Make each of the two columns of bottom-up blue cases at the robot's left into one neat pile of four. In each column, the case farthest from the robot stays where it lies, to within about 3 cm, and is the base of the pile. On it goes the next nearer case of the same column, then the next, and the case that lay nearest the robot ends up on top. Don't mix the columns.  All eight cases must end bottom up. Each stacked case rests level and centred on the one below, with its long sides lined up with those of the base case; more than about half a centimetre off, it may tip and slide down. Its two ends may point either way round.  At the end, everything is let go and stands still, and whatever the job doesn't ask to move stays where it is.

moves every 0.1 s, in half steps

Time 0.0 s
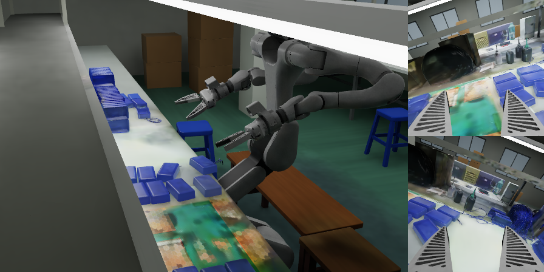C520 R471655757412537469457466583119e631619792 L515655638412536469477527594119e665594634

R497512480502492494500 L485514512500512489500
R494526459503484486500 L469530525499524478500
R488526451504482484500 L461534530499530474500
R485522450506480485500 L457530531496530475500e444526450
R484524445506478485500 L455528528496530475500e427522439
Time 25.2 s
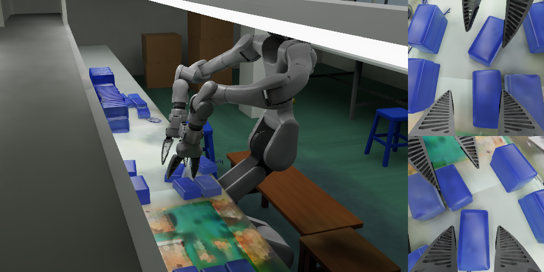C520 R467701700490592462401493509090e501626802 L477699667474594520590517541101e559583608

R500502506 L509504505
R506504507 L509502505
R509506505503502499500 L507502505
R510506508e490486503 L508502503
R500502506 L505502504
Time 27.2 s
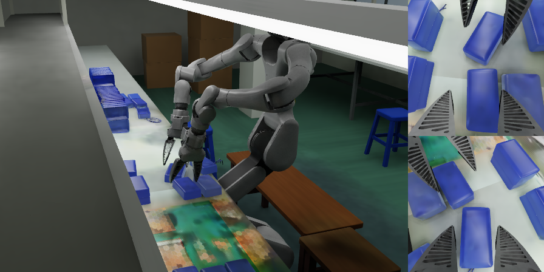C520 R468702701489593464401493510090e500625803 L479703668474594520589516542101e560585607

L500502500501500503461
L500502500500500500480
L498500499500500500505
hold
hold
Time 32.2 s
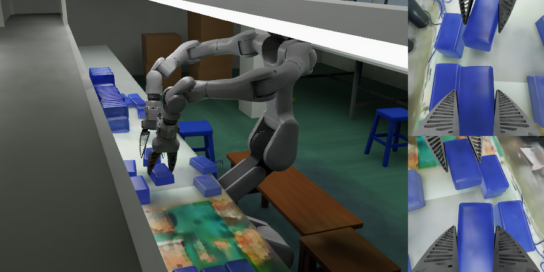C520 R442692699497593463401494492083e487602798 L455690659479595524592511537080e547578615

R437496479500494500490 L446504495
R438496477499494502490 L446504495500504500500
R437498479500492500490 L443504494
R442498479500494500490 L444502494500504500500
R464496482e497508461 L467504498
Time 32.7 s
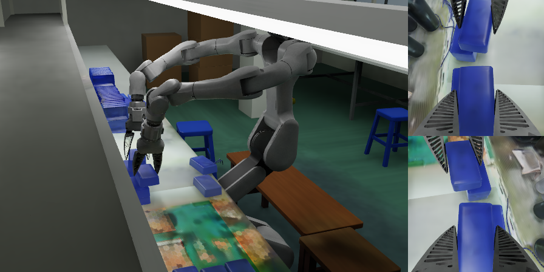C520 R426692695498593464401493487083e484601786 L441690657479594525593511535080e537579625

R473502486498496499490e502512467 L475508497
R476512489 L476512495
R474512490500496500490 L478514496
R480510491 L483512500
R486508493 L487512500498502499500
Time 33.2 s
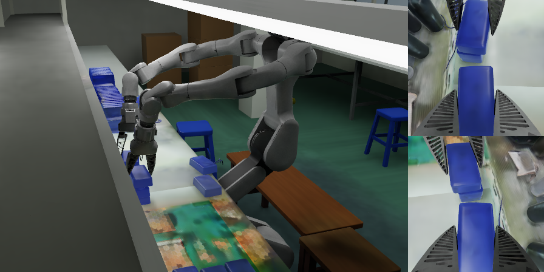C520 R420693693499593463402493484083e484603777 L435691656479594525593512535080e532580631

R489508494 L490510498
R491508497 L492510497
R492506497500498500490 L494510498
R493506495 L494508498
R495506496 L496508499e489494519
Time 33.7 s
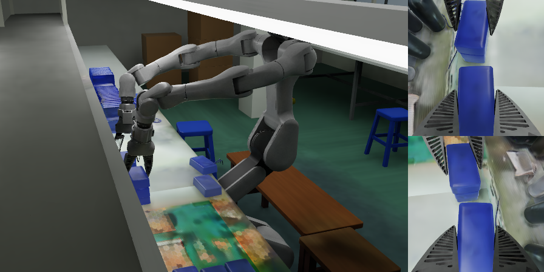C520 R417694692499593463402493483083e485603773 L433692656479595525593512534080e530580635

R499508497 L498510499
R502510501 L494502500
R504508501 L497504501
R502506501 L500504500
R502504501 L500504500
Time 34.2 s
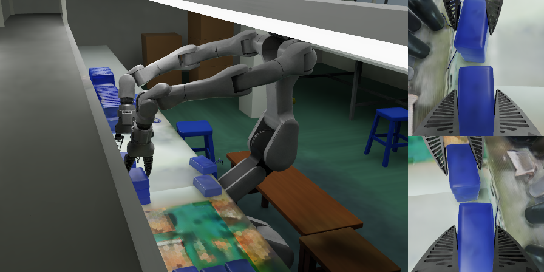C520 R417694692500593463402493483083e485604772 L433693656479595525593512534080e529580637

R502504501 L500504500
R502504501
R501504503
hold
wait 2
R499506502 L502504501
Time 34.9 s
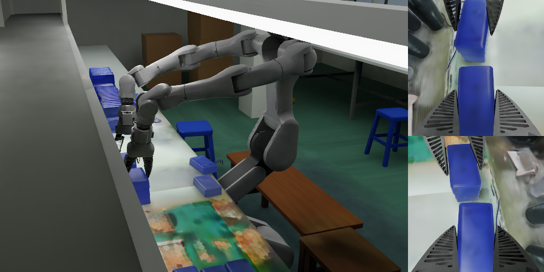C520 R417695692500593463402493483083e485604772 L433693656479595525593512534080e529580637

R500512504 L502510501
R499510502498498499514 L502508501500502500517
R500504500498498499514 L500504500500502500517
R503500499500500500511 L501500498500500500512
R503498497
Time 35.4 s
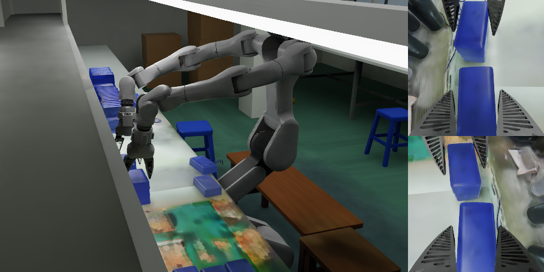C520 R417697693500593463402493482095e485605772 L433695656479595525594512533096e529581637

hold
hold
hold
R504472500 L502478501
R508448501 L502456501
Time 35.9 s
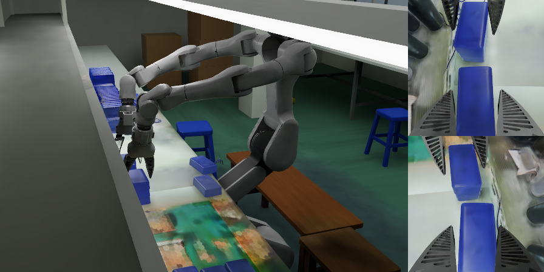C520 R418695693500593463402493482095e485604773 L433694656479595525594512533096e529580636

R532454512500494500500 L521456506
R556474521499490497500 L541468511
R547490522499492497500 L537482505
R549496524500494500500 L539490504
R563498525500492500500 L550494510500496500500
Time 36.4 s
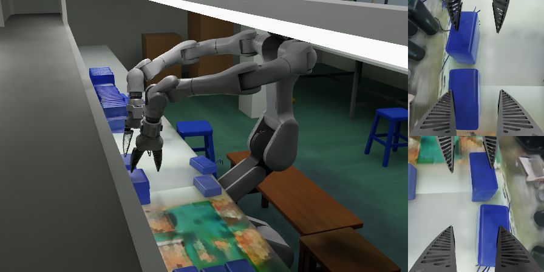C520 R428689696502593463403493476095e484601787 L441688659479595525594512533096e536575626

R564500528501490498500 L552496510
R562502527499492497500 L552498509
R567504527499492497500 L555500512
R572508531501492498500 L557500513500498500500
R574510530501494498500 L559502513
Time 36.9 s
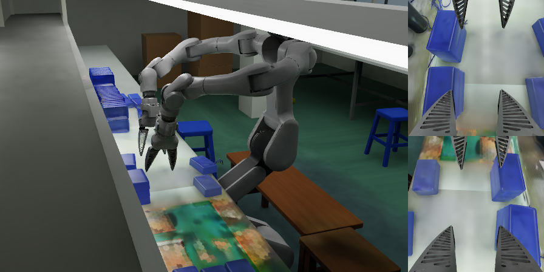C520 R446690703506593463406493467095e487600802 L457688662479595524593511535096e546574616

R575510528501494498500 L561504514502496501500
R572514529501494498500 L561506514
R572514529501494498500 L561510514
R574514530501496496500 L560510516
R571512528500496496500e528516540 L556510514501498498500
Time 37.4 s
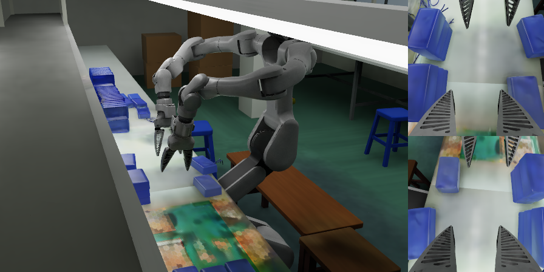C520 R463692709508593464408494462095e493600813 L472690666479595524593511536096e555576609

R571512528499494497496e530518541 L557510513501498498496
R575518534501494498500 L558512515
R566516529503494499500 L555512514
R564514528502494501500 L555510514500498500500
R566512529500494500500 L556510514e533522485
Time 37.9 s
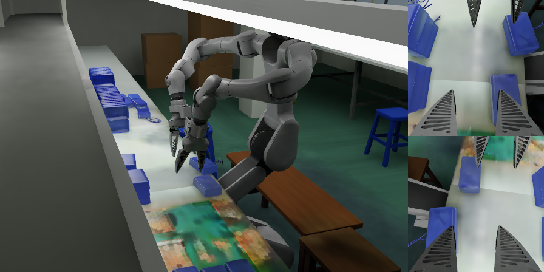C520 R480695715511593464410494456091e499602821 L486693670479595524592511537092e562578606

R562512529 L555510514501498498500e530520488
R559512526501496498500 L558516511
R559512526503494499500 L551512512
R551510523 L543510511500498500500
R537506516500498500500e521508518 L531506507
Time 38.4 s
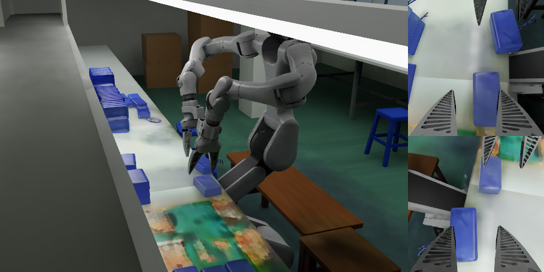C520 R493697721513593465412495453091e504602828 L498696673480595524592510538092e569581603

R527512512e519512513 L522510504
R527520514501498498500 L516514504
R522518510 L513514505
R518514504 L513514505
R516512504 L512512502
